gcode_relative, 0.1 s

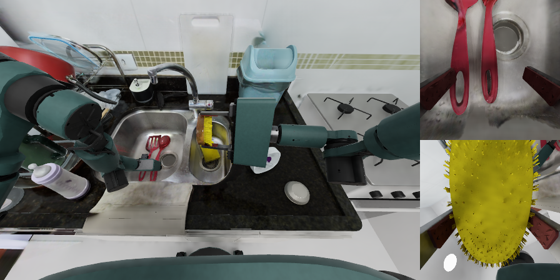R 447 2 256, 21 97 -12, -50 1 -86, 71. L 550 284 -121, 40 -5 -92, -2 -100 5, 86. Base. Head 0 52. Camera 212 -1 512, 62 -1 -78, -2 -100 0

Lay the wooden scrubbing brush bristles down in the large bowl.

T1 G91 G1 X0.0 Y0.0 Z0.0 A0.0 B0.0 C0.0 S31.0
T2 G91 G1 X-0.7 Y-1.1 Z0.0 A-0.3 B0.0 C0.3 S85.0
